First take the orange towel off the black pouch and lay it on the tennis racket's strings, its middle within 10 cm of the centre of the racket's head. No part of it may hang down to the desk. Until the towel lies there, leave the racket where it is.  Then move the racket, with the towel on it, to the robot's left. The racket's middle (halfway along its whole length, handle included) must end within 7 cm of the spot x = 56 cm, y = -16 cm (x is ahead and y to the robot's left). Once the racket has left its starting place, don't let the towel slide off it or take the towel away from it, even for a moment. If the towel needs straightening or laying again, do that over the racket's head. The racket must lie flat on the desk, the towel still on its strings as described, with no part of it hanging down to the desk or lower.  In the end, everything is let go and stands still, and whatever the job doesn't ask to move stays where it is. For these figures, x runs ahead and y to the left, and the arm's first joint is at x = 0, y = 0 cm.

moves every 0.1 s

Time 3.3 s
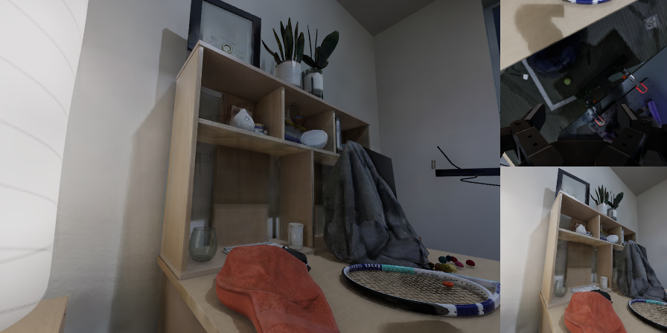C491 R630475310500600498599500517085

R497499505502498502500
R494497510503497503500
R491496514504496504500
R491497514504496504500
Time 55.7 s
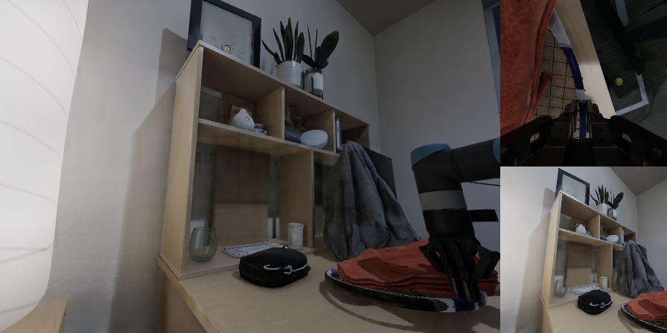C491 R612542355503599486527486405010

R485498490501497500490
R489498493
R489498492501498500490
R488498492500497500490
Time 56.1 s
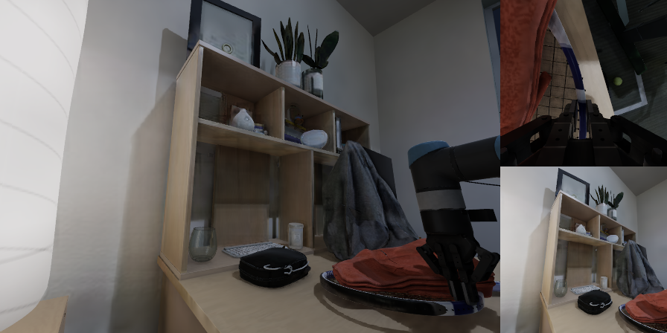C491 R608541351504599487529486405010

R485498489500497500490
R486499490500497501490
R486499489500497501490
R489499492
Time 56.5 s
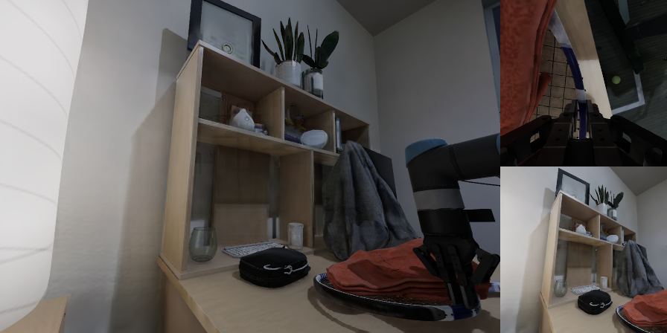C491 R604541348504599487533486406010

R488499492500498500490
R487499492501498500490
R485499490501497500490
R486499490500497500490
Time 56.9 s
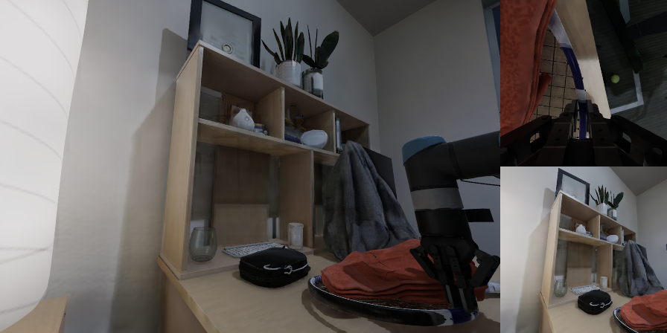C491 R599541345504599487535487407010

R486500490500497500490
R488500492
R488500492500498500490
R487499492500497500490
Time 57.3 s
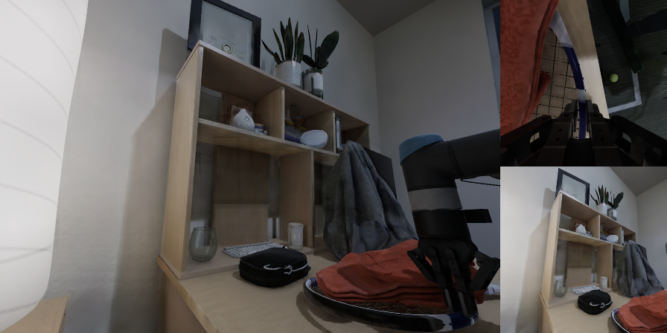C491 R596541342505599487537486408010

R485499491500497500490
R486499491501497500490
R487499492
R490499494500498501490
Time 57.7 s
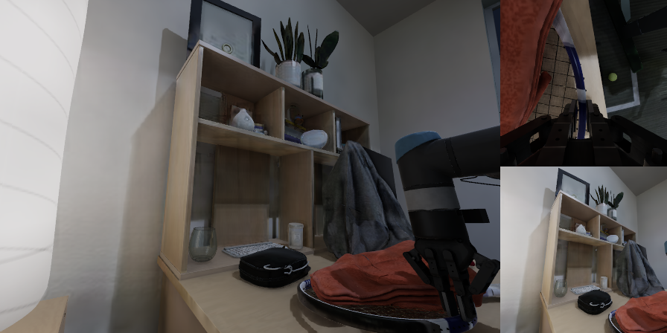C491 R592541338506599488540486409011

R492502496501498501490
R494505496502498501490
R494507495503499501490
R495506495503499502490
